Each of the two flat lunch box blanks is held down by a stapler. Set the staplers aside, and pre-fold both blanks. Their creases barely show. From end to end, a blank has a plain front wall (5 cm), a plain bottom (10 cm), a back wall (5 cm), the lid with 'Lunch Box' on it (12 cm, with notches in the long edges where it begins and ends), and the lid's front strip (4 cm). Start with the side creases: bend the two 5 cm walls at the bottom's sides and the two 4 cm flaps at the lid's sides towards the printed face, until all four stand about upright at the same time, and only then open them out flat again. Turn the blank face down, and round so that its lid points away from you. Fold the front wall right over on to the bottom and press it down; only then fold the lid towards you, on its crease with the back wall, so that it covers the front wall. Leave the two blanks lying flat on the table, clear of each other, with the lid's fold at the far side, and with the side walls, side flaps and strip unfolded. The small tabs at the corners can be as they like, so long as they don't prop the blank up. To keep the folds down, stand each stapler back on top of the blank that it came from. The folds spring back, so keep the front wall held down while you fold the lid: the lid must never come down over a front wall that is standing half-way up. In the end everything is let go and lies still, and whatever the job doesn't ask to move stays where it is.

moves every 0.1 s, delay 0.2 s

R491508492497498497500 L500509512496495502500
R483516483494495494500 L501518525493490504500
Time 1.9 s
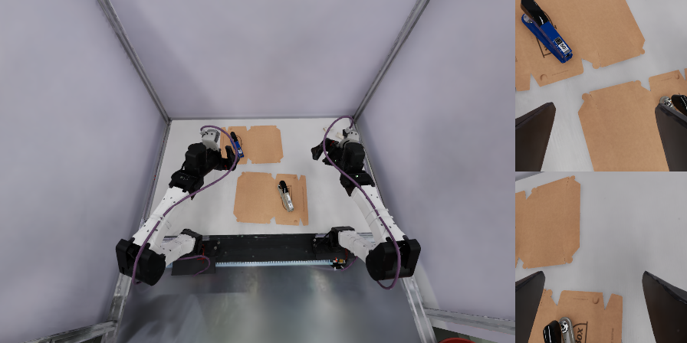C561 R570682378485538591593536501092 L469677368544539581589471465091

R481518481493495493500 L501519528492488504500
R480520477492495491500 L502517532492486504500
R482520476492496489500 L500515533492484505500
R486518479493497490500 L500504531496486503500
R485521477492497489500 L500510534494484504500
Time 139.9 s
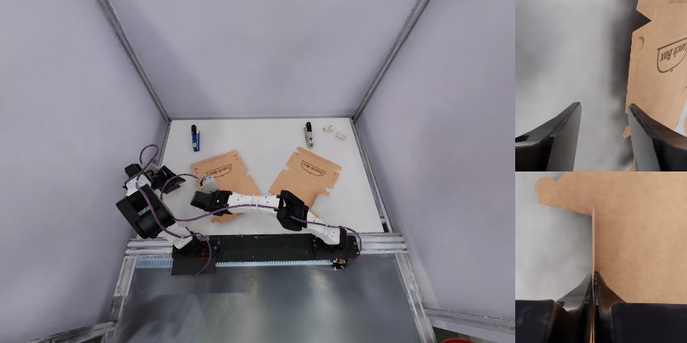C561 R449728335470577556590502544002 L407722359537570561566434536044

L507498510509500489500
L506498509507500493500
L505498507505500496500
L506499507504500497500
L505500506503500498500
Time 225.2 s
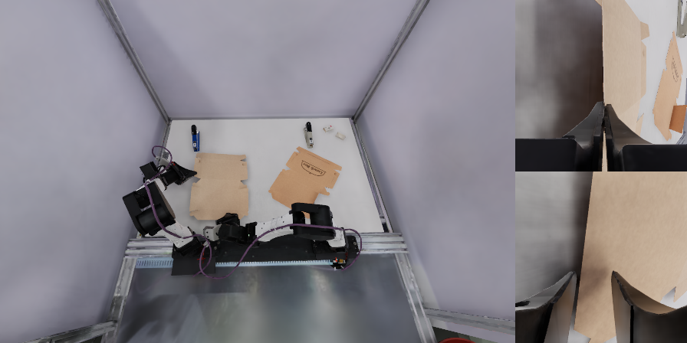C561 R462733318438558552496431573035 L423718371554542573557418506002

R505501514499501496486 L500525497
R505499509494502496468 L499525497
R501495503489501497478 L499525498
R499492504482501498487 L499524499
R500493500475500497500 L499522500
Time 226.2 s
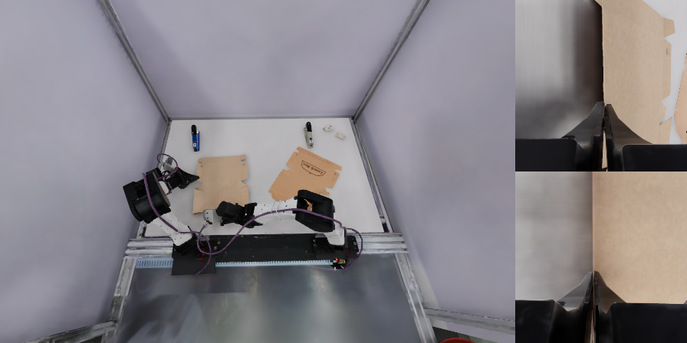C561 R462733326441574531494457590002 L422731372553543573558419505002

R501492499469500496499 L501508496
R500492500470500496499 L501506497
R500490500471500497499 L502504497
R501491499479500498499 L502502497
R501491498487500499499 L502502497
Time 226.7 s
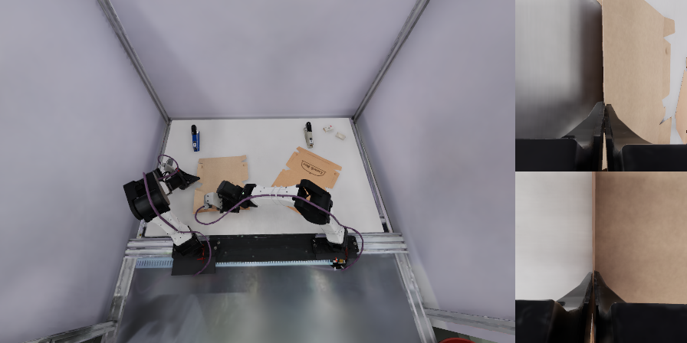C561 R463733327443582500493495600002 L422733371553543573557418506002

R501487499497500499520 L502502497
R499482503502501499520 L501501498
R498478511506501500538
R493473519510501502522
R489475532513501504525
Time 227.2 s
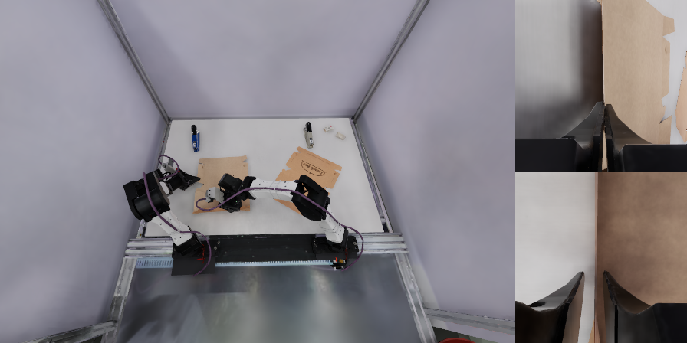C561 R465733327446583488494510599023 L423733371555542573557418505002

R489479543514501504511
R489490545514501504508
R491502545513501503500
R493509534513500502500
R489508527514499503500
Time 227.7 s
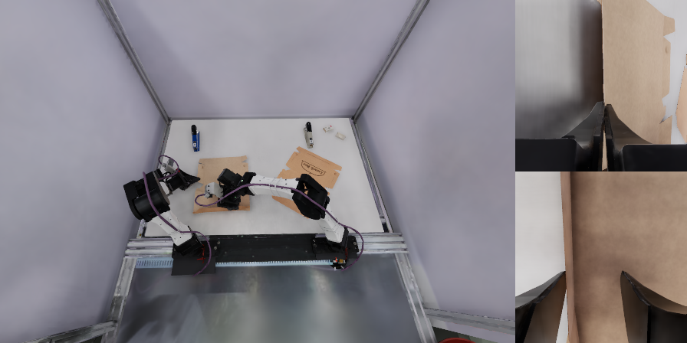C561 R464731334445584493494504600051 L423733371555542572557418504002

R488495521521499505500
R490487516525500505500
R493483512531501504492 L500500500500499499516
R494481510536501503492 L500500500500499499516
R495483508537502503483 L501501504496505500516
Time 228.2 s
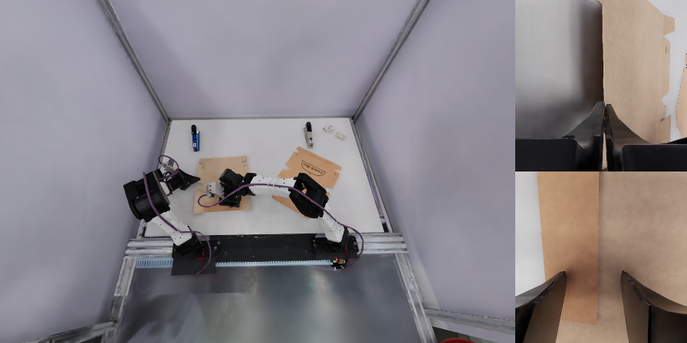C561 R464735338444583501493494600051 L423733371555542572557418505002

R495486509537502504488 L501499511493511501500
R496489508536503504481 L501498518491517502500
R496490509536504504488 L503499519490521503500
R497492507536504504481 L510503512487523502500
R499492507535505503488 L513505506484524501500
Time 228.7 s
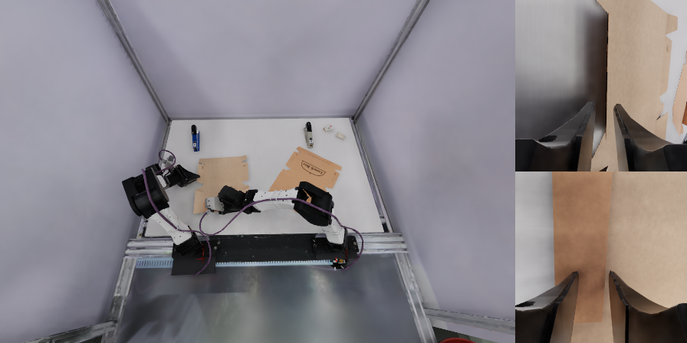C561 R463734335441576527490460591026 L421733375560547565557418507018

R501493505534505503481 L512505504483524501500
R501493505533505503489 L511504503483524501500
R500495502526505503495 L511503502483524501500
R499495499518505503500 L512503499483523501500
R499495499510504503500 L510501495487518501500
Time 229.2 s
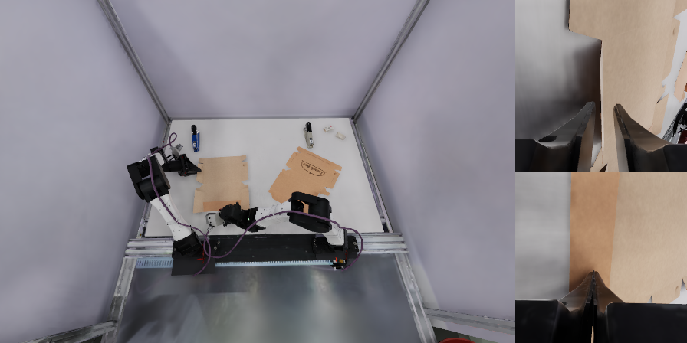C561 R463735333439560551490430571000 L423734383573556538559419505018

R499499499506504502500 L510500492489516500500
R499502498504503502500 L507498493490513500500
R499505498504503501500 L505498499492513501500
R500505497503502501500 L505500499494510501500
R500505497 L506500498497506501500
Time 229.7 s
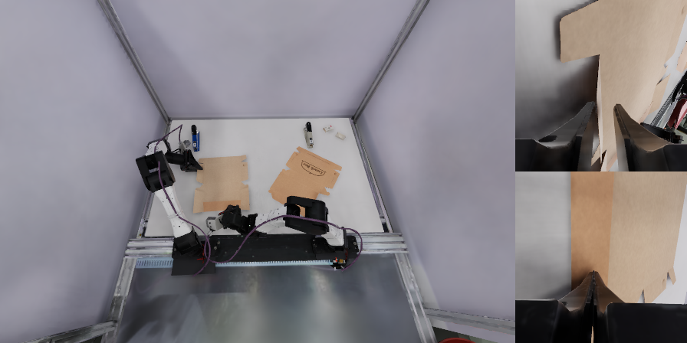C561 R463735332439553559494423564000 L425734385578560516560420505018

R501505497 L505499499499502500500
R501505497 L503499503503499501482
R501505497 L503500506505497501482
R501505497 L502500506505497501489
R501505497 L501496508505498502500
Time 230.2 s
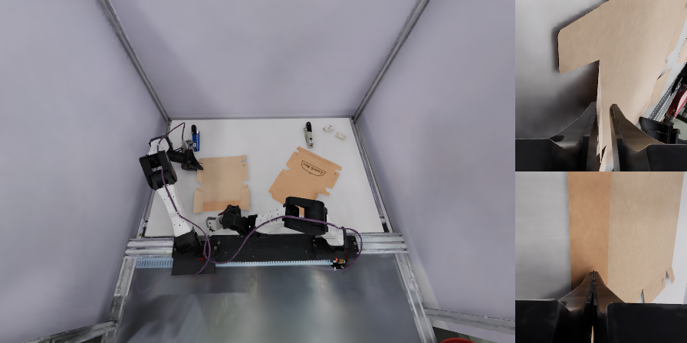C561 R462735332439551560496422562000 L426736385579560511560420506007

R501505497 L501496507504499502500
R501505497 L501496507504499501500
R501505498 L501496507504499501500
R501505498 L501496507503499501500
R501505498 L501496507503499501500
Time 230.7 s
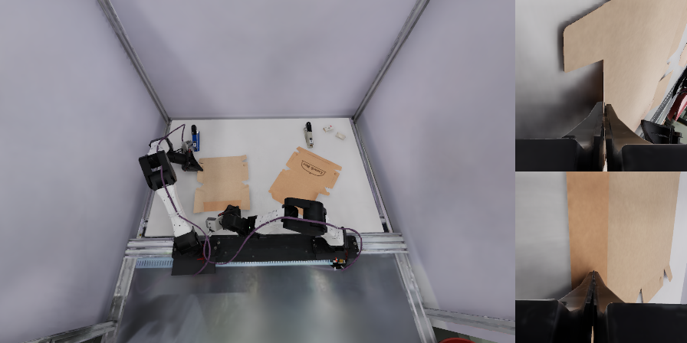C561 R462735332439550562497421561000 L426736385579560512560420505001

R501504498 L501495506503499501500
R501504498 L501496506
R501505498 L501496506
R501504498 L501496505
R501505498 L500496504
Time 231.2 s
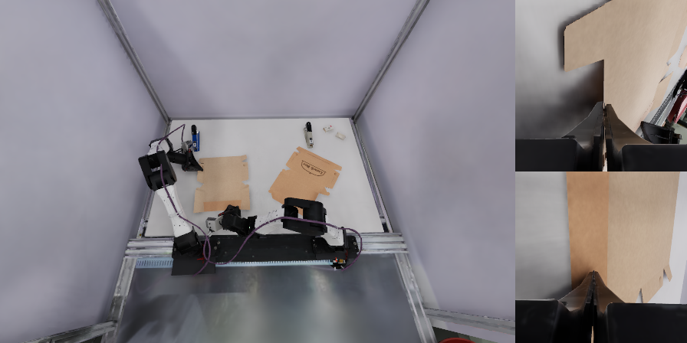C561 R462735332439550562497421561000 L426736385578561513560421506002

R501505497 L499496503
R501504497 L498496502
R501504497 L498496502
R501504497 L498496502
R501504497 L499496502
R501504498 L499497502
R501504497 L500497501
R501504497 L499497501
R501504497 L500497501
R501504497 L500498501
R501504497
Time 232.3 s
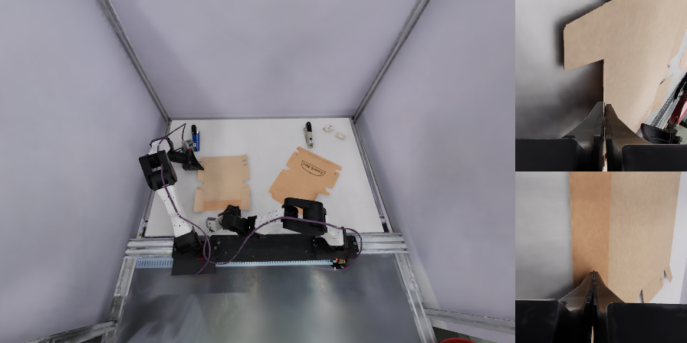C561 R462735333439550562497420561000 L427736386578561514561421505002

R501504498
R501504497
R501504497 L500494498508500500500
R501504497 L500488496517500501500
R501504497 L501483494524500501500
R501504498 L501481493528501500500
R501504498 L501486491527501499500
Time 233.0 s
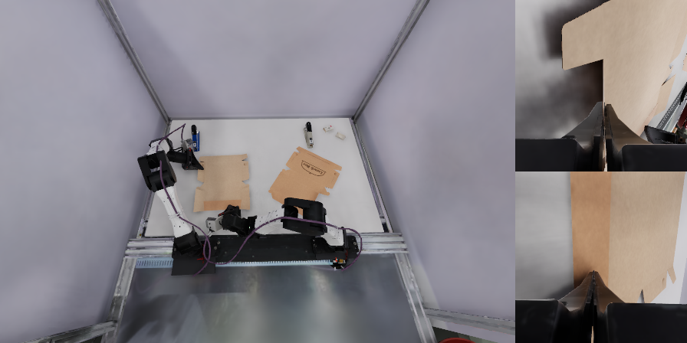C561 R462735333439550562497420561000 L427733386577561520563422497001

R501504497 L501493490527501499500
R501504497 L500496488527501499500
R501504498 L501497487527501499500
R501504498 L501498486526501499500
R501504498 L501499485526501500500
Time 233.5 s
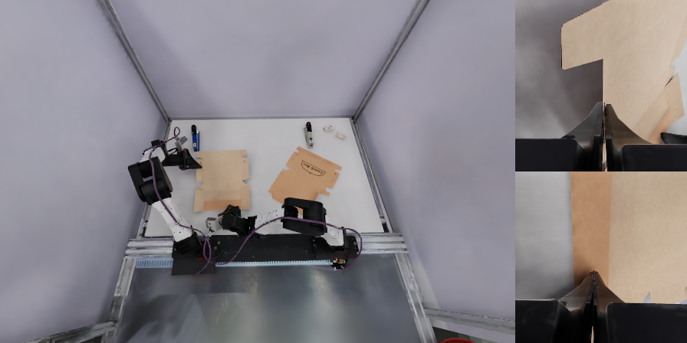C561 R462735332439550562497420561000 L427723383576551541564430470001

R501504498 L501501483526501500500
R501504498 L501503482526501500500
R501504498 L501504481526501500500
R501504498 L502506481526501500500
R501504498 L501509486517501500500
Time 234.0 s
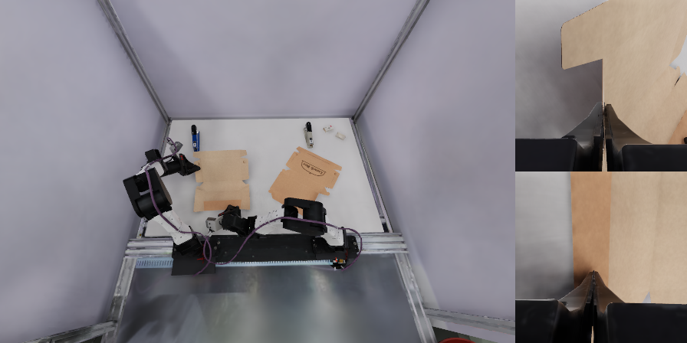C561 R462735332439550562497420561000 L427717378575534556565446446001

R501504498 L501512491509501499499
R501504498 L501514497500500499521
R501504498 L500514498497500498521
R501504498 L500513501493499498540
R501504498 L501512502489499497524
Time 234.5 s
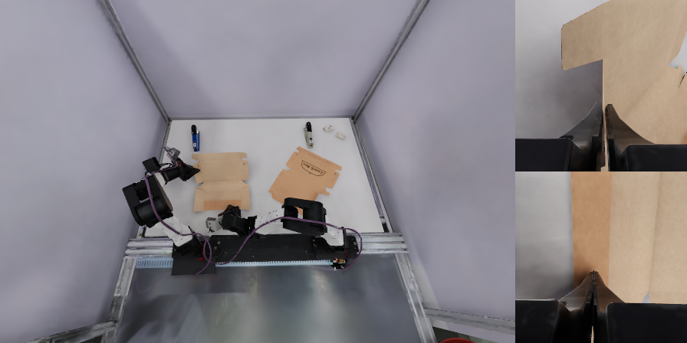C561 R462735332439550562497420561000 L427715375576523561565459435012

R501504498 L498507508483499497539
R501504498 L496507511476498497524
R501504498 L505505515469498497538
R501504498 L516509514464498496523
R501504498 L519518505465498496516
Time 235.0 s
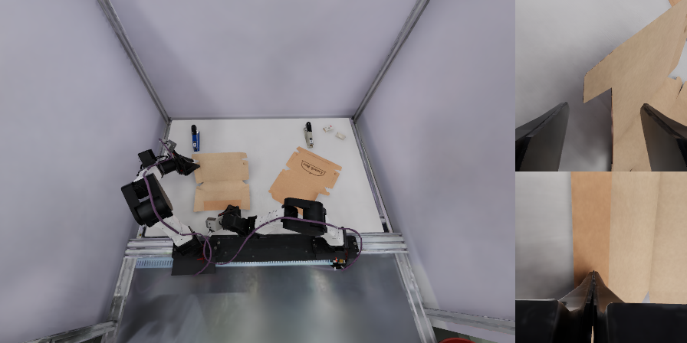C561 R462735332439550562497420561000 L425706381576524561564459436069

R501504498 L525519492463496496500
R501504498 L527520481462495497500
R501504498 L526519478464495498500
R501504498 L520510469468496500500
R501504498 L510502461471496501500
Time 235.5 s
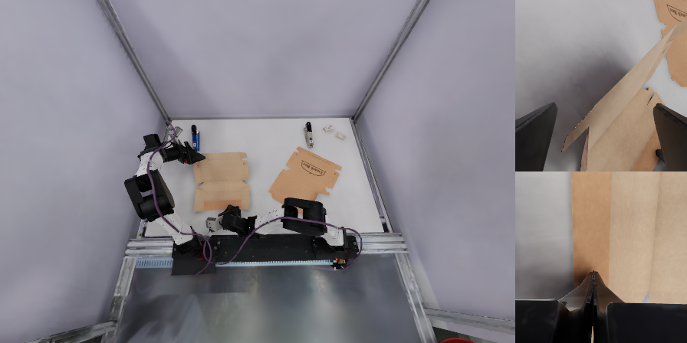C561 R462735332439550562497420561000 L433700384578535551561440448088

R501504498 L505499454471497501500
R501504498 L504506448471498501500
R501504498 L504515444470499501500
R501504498 L502523444471499501500
R501504498 L501533443472499501500
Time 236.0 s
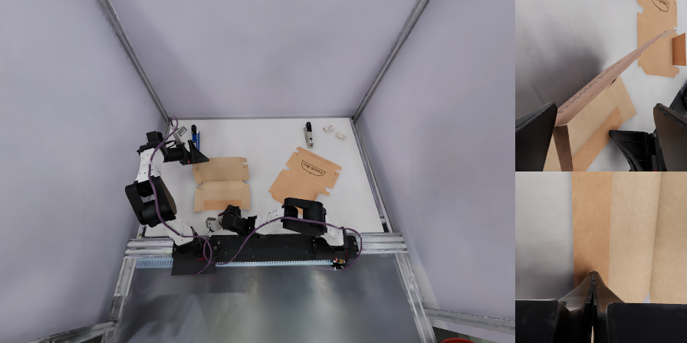C561 R463735332439550562497420561000 L439694375578544544561430462088

R501504498 L502541442472500501500
R501504498 L502541451475500502500
R498495500 L499547459479501502482
R495485501498500498500 L495553465482501502482
R495484501 L494548471485501502487
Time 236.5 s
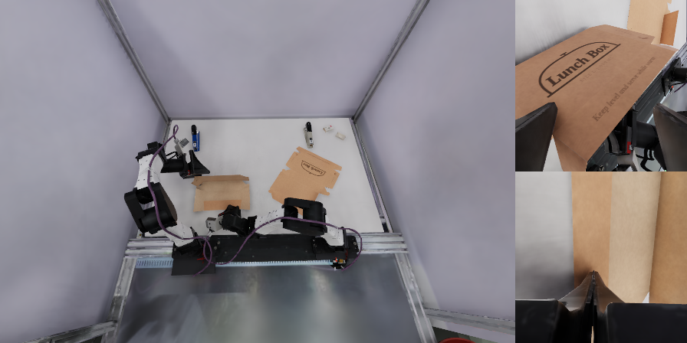C561 R463735332439550562497420561000 L441698358578552534560423480086

R496483487 L492548478488501503477
R497481472 L490549484491502503478
R497481471499500503500 L491546486491502503484
R501477464497501504500 L490546485490502502477
R506472466495502505500 L491544484490502502478
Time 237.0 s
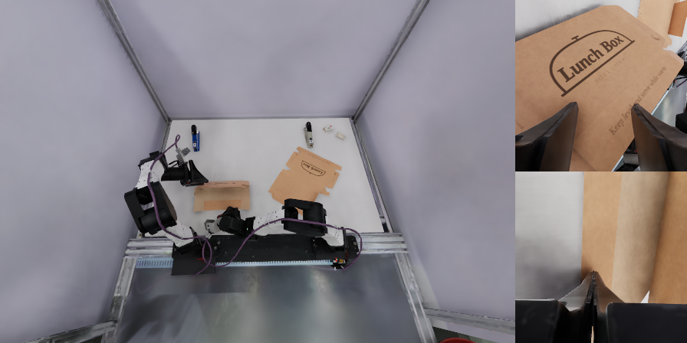C561 R463735330442553562492421561000 L440706353578554531560422484049

R510468468494504506500 L491543483491502502484
R515465479491504506500 L489550479490502502480
R517462493488505507500 L487555476490502502481
R519459507486506508500 L489559473490502501479
R515457510487506510500 L492558472490503501494
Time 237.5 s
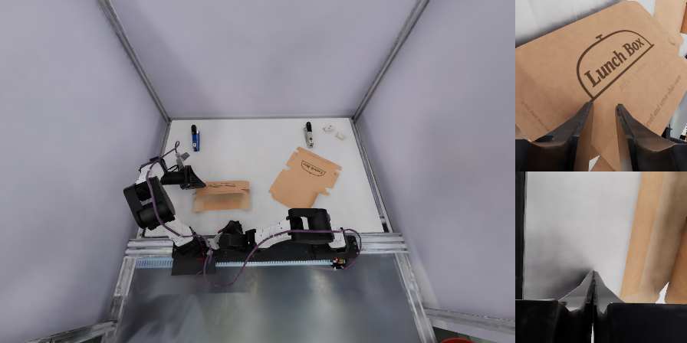C561 R465736313442560555486426566000 L437714352578554532561422485021

R509460511489505510500 L496549474491504502500
R507463510490504510500 L499543478492504502500
R507466509490503509500 L500539480492503502500
R507465509491503509500 L501538480491503501500
R501464508494503510500 L501533480490502500500
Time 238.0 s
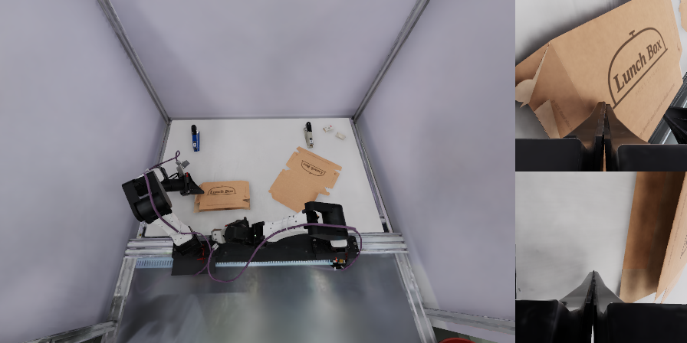C561 R474732313446570547487438577000 L434726349577555532561422485000

R498464509495503511500 L502529480490502500500
R498467509496503511500 L502527479490502500500
R500467510496504510500 L503527479489502500500
R500465511496504511500 L503527478489502500500
R499464511496504511500 L503527478489502500500
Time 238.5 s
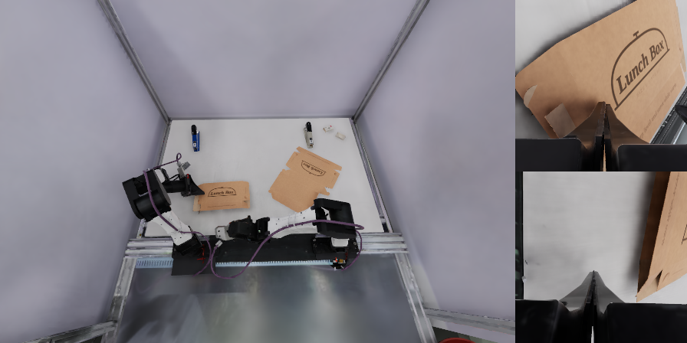C561 R479731312447576539486447584000 L433731350577555532562423483000

R497464511497503511500 L504526478488502500500
R495467511499503511500 L503524478488502499500
R492469510501503511500 L504523477488502499500
R491470510502503511500 L504522477488502499500
R490469511502503511500 L504521477488502499500
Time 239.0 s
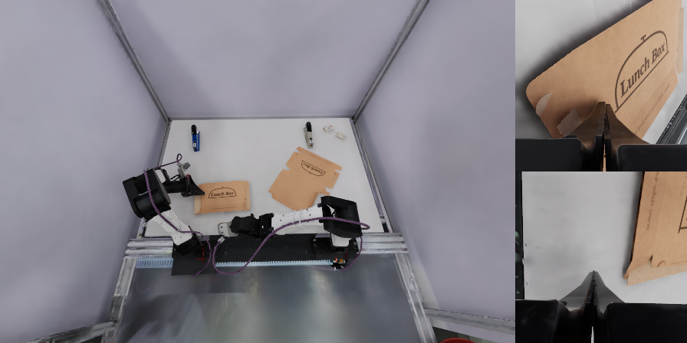C561 R482729312448578534487453587000 L433732350577555533562424483000

R490469512503503511500 L504521477488502499500
R490471511503503511500 L504519479489502500500
R491477508502502509500 L503513483492502500500
R492486505502501506500 L501509488495502502500
R495494504502501503500 L500509490496502502500
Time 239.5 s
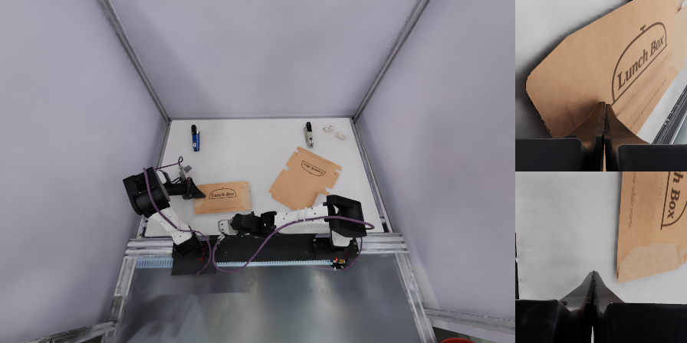C561 R481724314444575535491453588000 L434735347578555529560421488000

R497499502 L499509491496502503500
R498500502 L499509492496502503500
R499500502 L499508493497502503500
L499508493497502503500
L499508493497502502500
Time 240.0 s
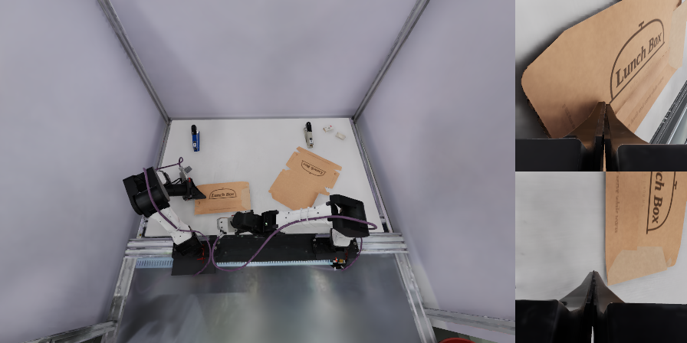C561 R479721315441572537494451587000 L434735346579555529560421488000

L499508494497502503500
R500502500 L499508494497502503500
R500502500 L498508495498502503500
R500502499 L498507495498502503500
L498507495498502503500
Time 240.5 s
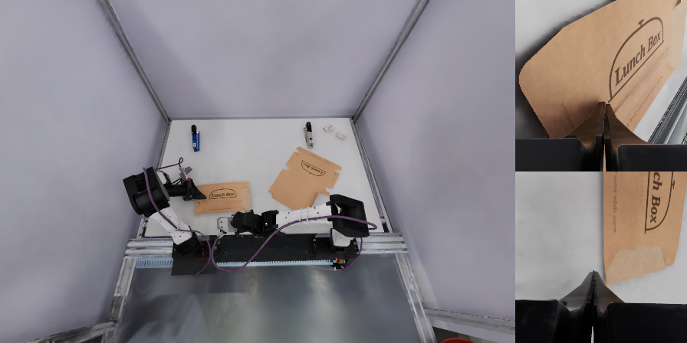C561 R479721315441572537495451587000 L435735346579555528559420489000

R500502500 L498507496499502503500
L498507496499502503500
L498507496499502503500
L498507496498502503500
L498507496498502503500
L498507496499502503500
L497507496499502503500
L497507497499502504500
R501500514 L496499495499500504500
R502501529500499500500 L495491493499499504500
R503502540 L494484491499497504500
R502502543499496501500 L489482495500498504500
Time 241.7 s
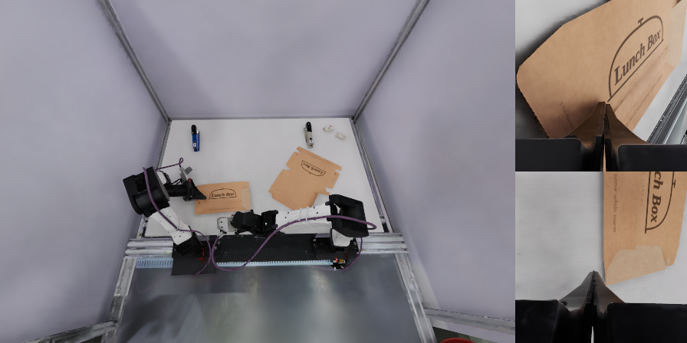C561 R480721317442572538495450587000 L435735345579555527559420490000

R499502539498494501500 L486481502
R497502535498492502500 L485481506
R495506532498492502500 L485488510
R492508528499492503500 L488495510501499497500
R490506520499492504500 L493499507500499496500
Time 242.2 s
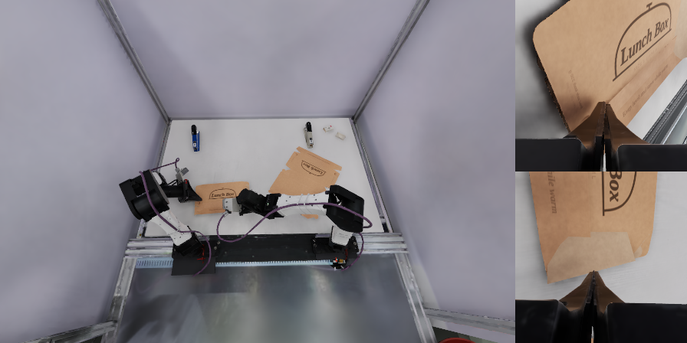C561 R485724337445574540496450587000 L429733343575560527564424492000

R488509509499493504500 L497499506500499496500
R488510501499494505500 L498496507502499497500
R488512496499495505500 L498494507503499498500
R491511495499496504500 L498494508503498498500
R495513495498496503500 L498496508503498498500
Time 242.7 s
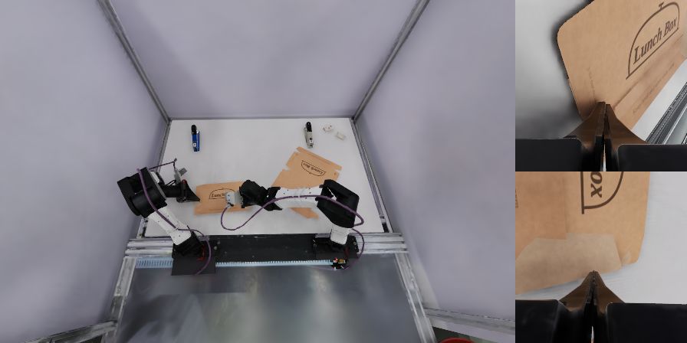C561 R484728345444573538493450586000 L427736343576560526563423493000

R498514494498497502500 L498497508503498498500
R499515493498497501500 L498499508503498498500
R500515493498497501500 L498500508503499498500
R500514494497497501500 L498502508503499499500
R500514494497497501500 L498504508503499500500
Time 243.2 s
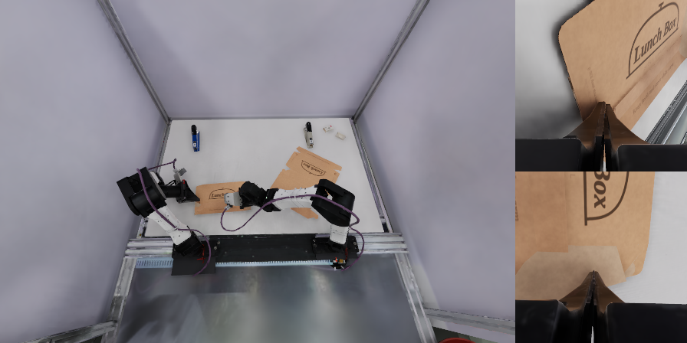C561 R482732345442572538493449586000 L427736343576559526562422494000

R500512494497498501500 L497505508503500500500
R500510493498498501500 L497505508504500501500
R501509492498498501500 L497505508503500501500
R502507493498498500500 L497504507504500502500
R502507493497498500500 L497504507504500502500
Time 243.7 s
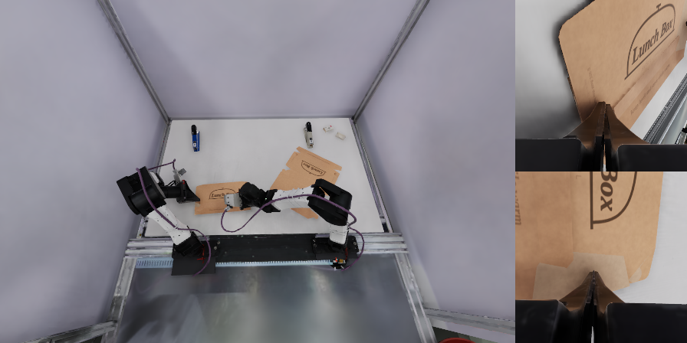C561 R482734345441572538493449586000 L427736343578557526560420495000

R502507493497498500500 L497504507504500502500
R502507494497498500500 L497504507504500502500
R502505495 L497504507504500502500
R501503497 L497504507504500502500
R501503497 L497504508504500502500
